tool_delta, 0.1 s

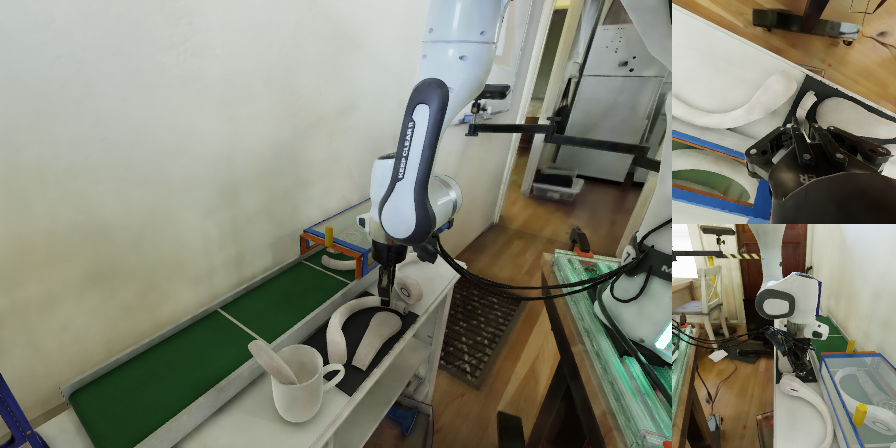R 121 487 635, 1 100 1, -26 1 -97, 16. Camera 514, 0 42 91, 100 0 0

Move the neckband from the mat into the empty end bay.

R507502467500500500484
